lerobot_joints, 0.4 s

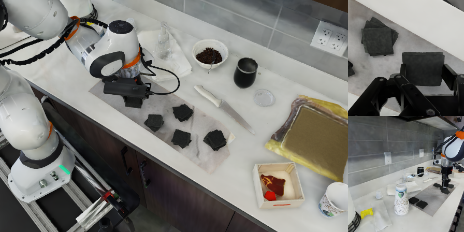R joints -12 -12 7 -165 1 153 -44, 346 -32 83, 0 -1 -100, -61 80 -1, 54. Camera -50 -661 1043, 39 41 -82, 72 -69 0
{"j1.pos": -11.8, "j2.pos": -12.4, "j3.pos": 7.2, "j4.pos": -165.5, "j5.pos": 1.3, "j6.pos": 153.3, "j7.pos": -43.6, "grip.pos": 64}

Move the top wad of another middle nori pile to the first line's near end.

{"j1.pos": -11.3, "j2.pos": -12.0, "j3.pos": 7.4, "j4.pos": -165.1, "j5.pos": 2.5, "j6.pos": 153.3, "j7.pos": -43.6, "grip.pos": 16}
